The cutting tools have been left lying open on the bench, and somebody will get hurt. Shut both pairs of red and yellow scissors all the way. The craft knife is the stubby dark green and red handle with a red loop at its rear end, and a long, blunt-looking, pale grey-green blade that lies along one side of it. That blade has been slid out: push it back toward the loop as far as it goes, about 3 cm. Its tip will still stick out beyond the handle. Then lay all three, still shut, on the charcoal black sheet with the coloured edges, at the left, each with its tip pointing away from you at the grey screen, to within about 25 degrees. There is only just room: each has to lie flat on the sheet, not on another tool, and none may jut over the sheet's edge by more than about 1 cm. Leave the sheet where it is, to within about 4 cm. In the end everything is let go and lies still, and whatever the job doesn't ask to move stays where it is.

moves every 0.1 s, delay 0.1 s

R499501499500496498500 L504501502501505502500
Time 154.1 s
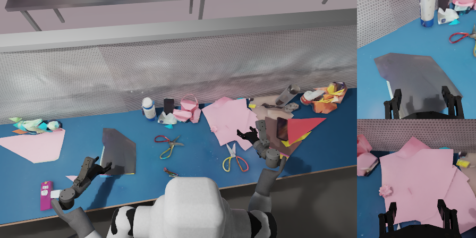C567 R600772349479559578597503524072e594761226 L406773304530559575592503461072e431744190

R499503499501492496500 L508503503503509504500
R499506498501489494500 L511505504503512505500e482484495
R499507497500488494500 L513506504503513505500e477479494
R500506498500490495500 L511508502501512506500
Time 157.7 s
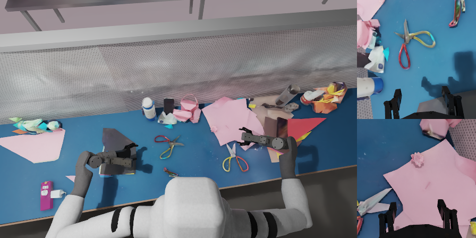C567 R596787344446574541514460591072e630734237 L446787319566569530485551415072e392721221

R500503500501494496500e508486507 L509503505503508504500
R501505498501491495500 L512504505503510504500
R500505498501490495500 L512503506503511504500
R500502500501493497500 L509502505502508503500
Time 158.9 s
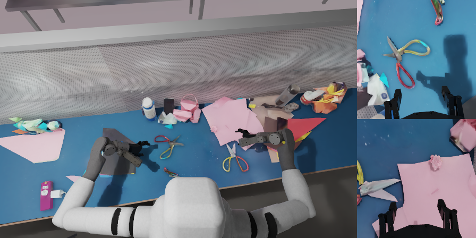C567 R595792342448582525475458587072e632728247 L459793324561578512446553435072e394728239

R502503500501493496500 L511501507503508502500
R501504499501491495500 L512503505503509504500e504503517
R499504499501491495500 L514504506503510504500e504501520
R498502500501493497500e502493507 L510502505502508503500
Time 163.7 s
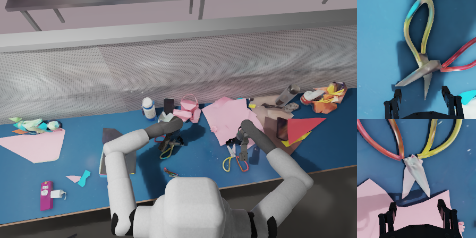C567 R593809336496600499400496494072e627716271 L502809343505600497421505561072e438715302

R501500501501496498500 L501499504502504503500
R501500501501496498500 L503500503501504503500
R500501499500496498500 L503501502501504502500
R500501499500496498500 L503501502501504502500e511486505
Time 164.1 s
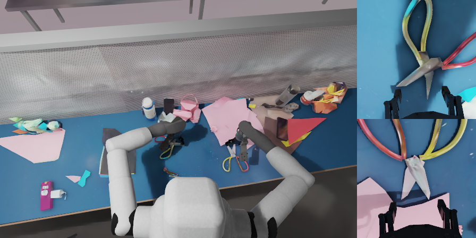C567 R593809336499600500401499489072e627713272 L504809343502600499424502565072e441710304

R498501499500497499500e500491505 L502501501501503501500e512482506
Re500490505 L500499504502502502500
R501498502 L498499502
R499499501
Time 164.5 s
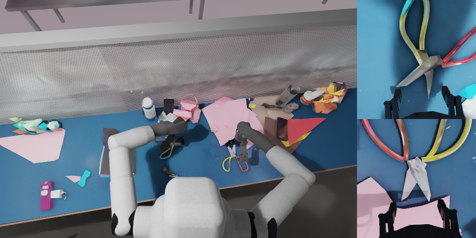C567 R593810336500600500401500486072e627712273 L504810344500600500426500568072e444706306

hold
hold
hold
hold
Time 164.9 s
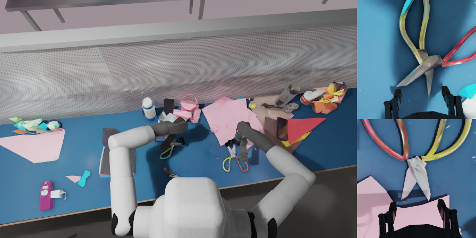C567 R593810336500600500401500486072e627711274 L504810344500600500427500568072e444706306

hold
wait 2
R500502499 L500502500500504500500
R501505498 L500503500500508500500
R502509496 L501506498499513499500
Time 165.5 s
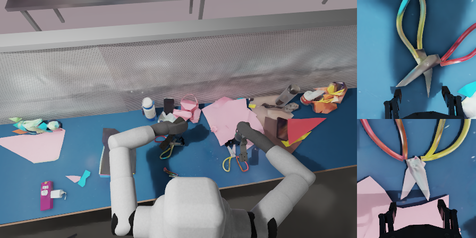C567 R592810336500600500401500486072e627711274 L504810344499600501430499571072e445705306

R502511494 L501508498499516499500e511488503
R502513494e499497502 L500509497499517500500e515482504
R502514495e499496504 L497506502501519502500
R504512498 L498508501500517501500
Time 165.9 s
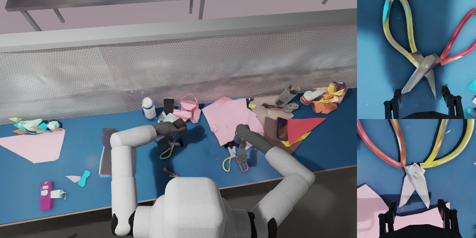C567 R592814334499600500401499486072e627712274 L505813344500600500448501586072e448702307

R503511499 L500510500500514500500
R502510499 L499512500500509500500
R501509498 L500514500500505500500
R501506499 L500512499
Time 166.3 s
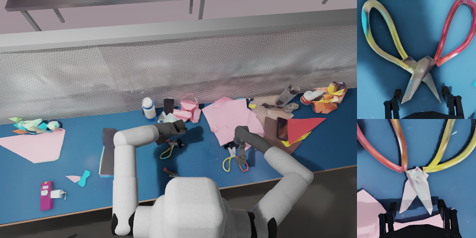C567 R593818334500600500401500486072e626712275 L504817344500600500464500593072e452701307

R501505499e499495504 L501510498
R502503499500501500486e499493504 L501505499500500500486
R503500500500500499486 L501502499500500500486
R501500499500500500477 L501501499500500500477
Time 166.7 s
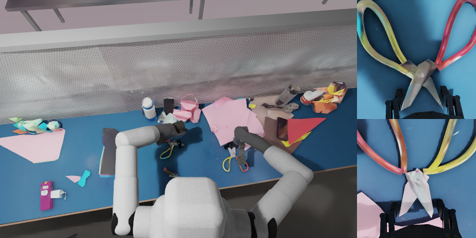C567 R593819334500600500401500486065e625711276 L504819344500600500465500593065e453703307

R501501498500500500484 L500499499500500500484
R501501498500500500490 L500499500500500500490
R501501498
R501501498
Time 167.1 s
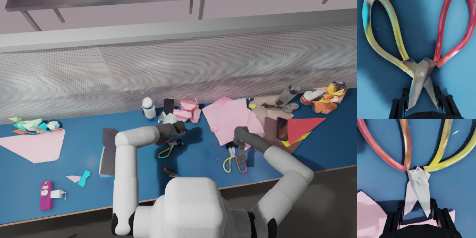C567 R593819334500600501401500486046e626711276 L504819343500600500465500593046e453703307

R501501498
R501501499
R501502499499500500486 L501500500500500500485
R501502499499500500486 L501501500500500500485
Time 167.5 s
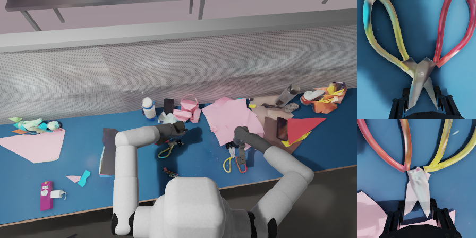C567 R593819334499600500401500486043e626711276 L504819343500600500464500593043e453703307

R500503499500500499477 L501501500500500500476
R500501499500500499484 L501502499500500500484
R501500500500500500473 L500502499500500500473
R501500500500500500481 L500501499500500500480
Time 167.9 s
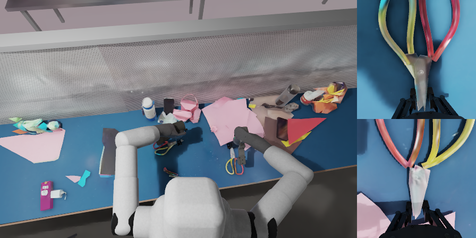C567 R593820334500600500401500486019e625711276 L504819344500600500464500593020e453703307

R501499501500500500483e499496503 L500501499500500500481
R501499501500500500483e499496503 L500501499500500500481
R501499501500500499483
R500494501 L500496499
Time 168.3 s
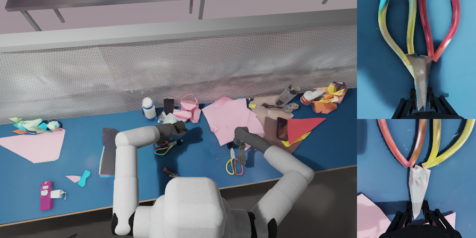C567 R593820333500600500401500486018e626710276 L504819344500600500464500593020e453703307

R499489502 L500491499500498500490
R499484503 L499487501500495500490
R500481504 L498485503500493499490
R500481504 L497484502500492499490
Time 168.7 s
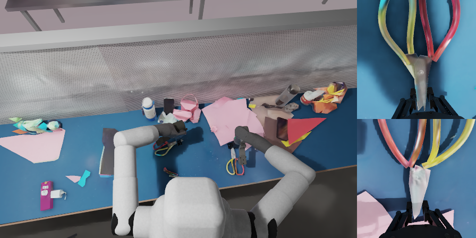C567 R593816333501600499401500486018e626709276 L504816343500600499460500592020e451702307

R499485504 L498487502501494500490
R499488504 L499487502501493500490e498488500
R499489503e501487502 L498486501500490500490e498485500
R500489504e501486503 L495484505501490501490
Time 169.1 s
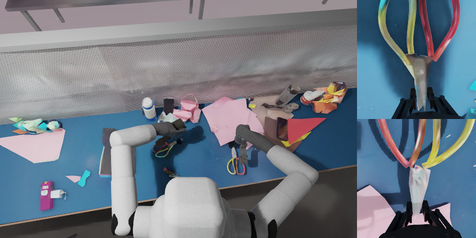C567 R593812333500600499401500486018e627706275 L503812342501600499449501586020e448699307

R501492504 L496488503501493500490
R500495503 L499492502501496500490
R500497503 L499494501500497500490e504488501
R499497503 L500494502e506486501
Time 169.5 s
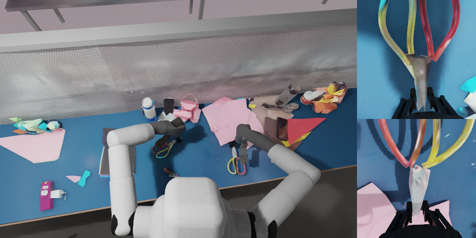C567 R593810333501600499401500486018e628704276 L502808343500600499441501581020e446696307

R499497503 L498495504
R500498502 L500498502
hold
hold
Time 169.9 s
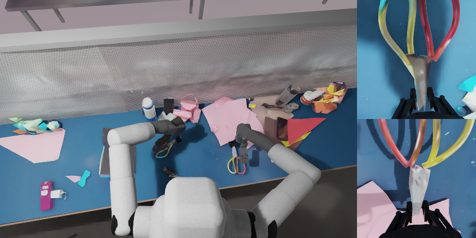C567 R593809334500600500401500486018e627703276 L502807343500600500441500581020e447693307

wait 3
R494500500500499500490 L495499500500498500490
R488501500500498500490 L490499500500496500490
R484501500500497501490 L486500500501496500490
R488501500 L490500500
R488501499500498500490 L489500499500498500490
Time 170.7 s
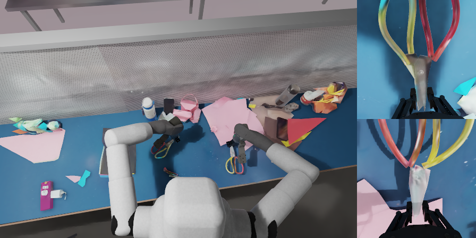C567 R589809334500600500401500484018e626704277 L498807343500600500437500578020e445693306

R486501499 L487500499500497500490
R483501499500497500490 L484501499500496501490
R484501499500497500490e493496509 L485500499500496500490
R485501499500497500490e493496509 L486500499500497500490
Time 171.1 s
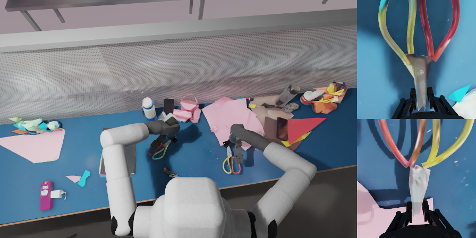C567 R584810334500600500402500481018e625704279 L494807343500600500434500575020e441692305

R486500500500497500490 L485500500500497500490
R489500500 L489500499500497500490
R488500499500498500490 L488500499500497500490
R487500500500497499490 L487500499500497500490
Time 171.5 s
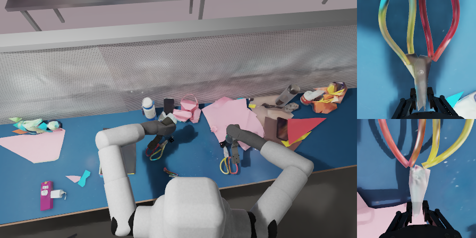C567 R579810333500600500402500478018e622703282 L489807342500600500431500572020e437692304

R485501500500497500490 L484500500500496501490
R485501500500497500490 L484500499500496501490
R485501499 L484500499500496500490
R485501499499498500490 L484500499500496500490
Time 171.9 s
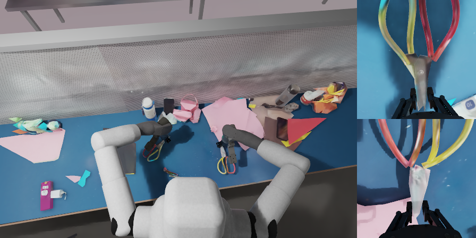C567 R573810333500600501403500475018e620704284 L483807342500600500427500568020e433691303

R485501499499497500490 L484500499500496500490
R491501499 L490500499e489504496
R491501499 L489500499500497500490e489505495
R489501499500498500490 L488501498500497500490
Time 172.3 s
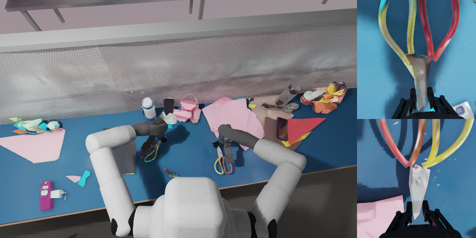C567 R568810333500600500404500472018e617704286 L478807342500600500424500565020e428691301

R485501499 L485501498500496500490
R485501499500497500490 L485501498500496500490
R485501499500497500490e491498508 L484500499500496500490
R485501499500497500490e490498508 L484500499500496500490
